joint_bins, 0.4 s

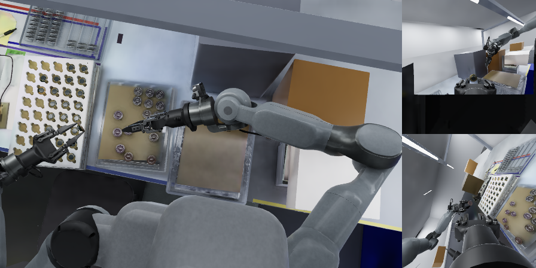R joints 14 58 -70 105 131 -28 -11, 273 234 324, -31 91 -28, 45 -12 -88, 41. L joints 129 -56 -87 -111 -47 -18 63, 245 382 305, 74 -64 -22, -67 -72 -16, 31. Camera 114 -4 1320, 18 4 -98, 19 -98 0

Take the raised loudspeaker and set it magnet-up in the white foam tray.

158 138 99 127 74 129 125 120 132 186 112 162 171 155 134 1
